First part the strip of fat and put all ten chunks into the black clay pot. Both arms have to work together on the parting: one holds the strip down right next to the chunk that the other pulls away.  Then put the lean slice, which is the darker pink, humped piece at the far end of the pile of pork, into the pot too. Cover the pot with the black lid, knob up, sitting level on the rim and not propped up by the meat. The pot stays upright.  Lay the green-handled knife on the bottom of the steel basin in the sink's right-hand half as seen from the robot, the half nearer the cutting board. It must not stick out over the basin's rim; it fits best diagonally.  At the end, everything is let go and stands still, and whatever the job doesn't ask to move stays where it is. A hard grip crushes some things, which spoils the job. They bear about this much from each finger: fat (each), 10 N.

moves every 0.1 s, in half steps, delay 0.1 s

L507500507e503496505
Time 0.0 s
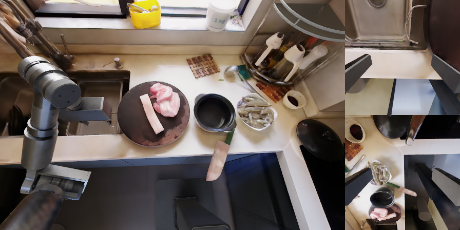C566 R644585282496600500502500400080e712544256 L435641300499600501600501506080e414619249

L517502522497494499500e507488514
L538504547497490495500e518476531
L556504566497488495500e527464544
L566502579495482496500e535452556
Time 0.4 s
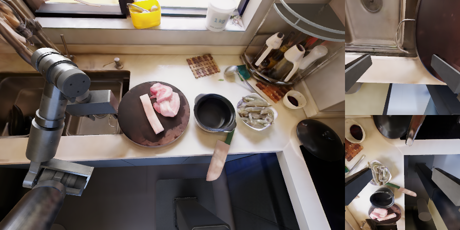C566 R644585282496600500502500400080e712544256 L442641308501600500599499511080e417616254

L575498587496480498500e541440562
L575498587496478501500e545432561
L568494585498476501500e546428556
L559490578501476502500e545428550
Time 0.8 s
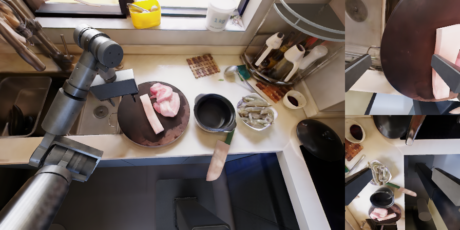C566 R644585282496600500502500400080e712544256 L459642327503600499596497527080e425603266

L544490570501478504500e540430543
L530490557502480506500e536436533
L518490541501482504500e527452523
L507492524499490503500e516470513
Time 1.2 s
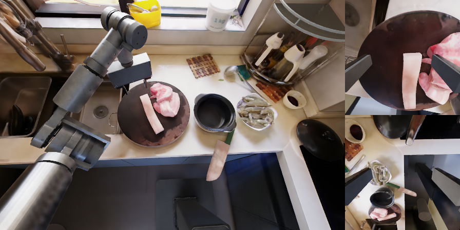C566 R644585282496600500502500400080e712544256 L469640341501600501591499542080e434591274

L497496507e503488505
L494500499
L493504497
L493502497
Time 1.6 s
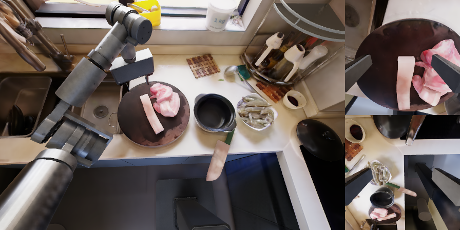C566 R644585282496600500502500400080e712544256 L470639343500600501590499544080e436587275

L493502497
L492504496
L493502497
L497502499
hold
R492502506e494500506
R468512521499506503500e480504520
R434524539500514507500e462508540
R401538553498520508500e439514560
R373552562498524508500e416520572
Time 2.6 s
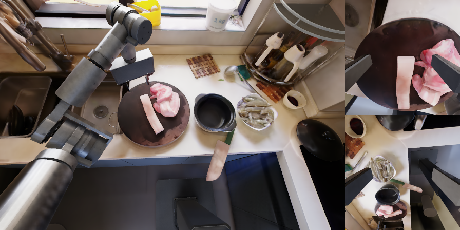C566 R634588289492600501493501400080e706545261 L470639343500600501590499544080e436587275

R347568565499524510500e396528578
R325582565501526509500e377536579
R307594556502528511500e359542574
R293604543505526511500e349548561
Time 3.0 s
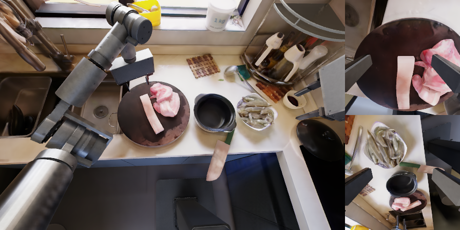C566 R601602304484599506470501405080e684551276 L470639343500600501590499544080e436587275

R281608525506522513500e337552550
R278604505509520513500e333554534
R278596484510516515500e331554516
R283586461511508517500e337552500
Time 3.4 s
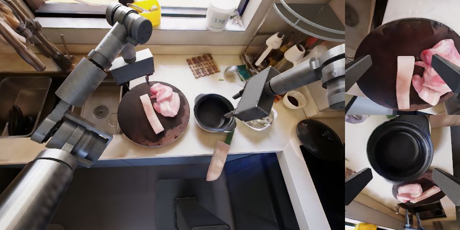C566 R556623311476596517451503413080e652561285 L470639343500600501590499544080e436587275

R294568446512504518500e349546485
R313552434510502519500e364540475
R336536429508498519500e384532469
R367522432507496517500e405524469
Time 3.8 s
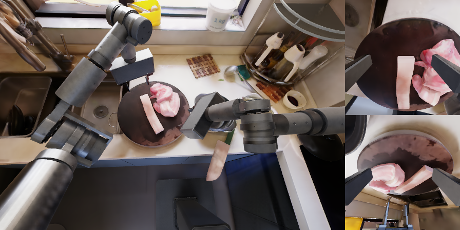C566 R515636303463589526446502416080e624570283 L470639343500600501590499544080e436587275

R403512444506498513500e433516475
R443508461502498506500e457508483
R478504481e483504492
R495500496
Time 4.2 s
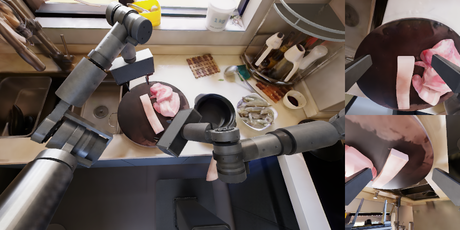C566 R497639292455585528447500415080e610573279 L470639343500600501590499544080e436587275

hold
hold
hold
R500510500500500500460 L502508499499500498460
R500520500500500500460 L504518499496500498460
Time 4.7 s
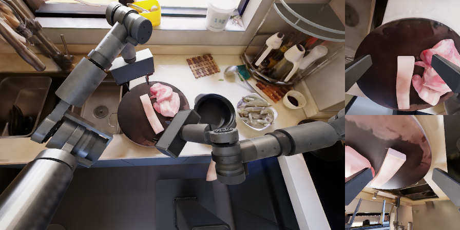C566 R497639293455585528447500415071e610574278 L470639343500600501590499544070e436587275

R502524499500500500460 L506524498494500499460
R502524499500500500460 L506524498494500499465
R502524499500500500470 L506524498496500498481
R501524497500500500491 L506524498496500498494
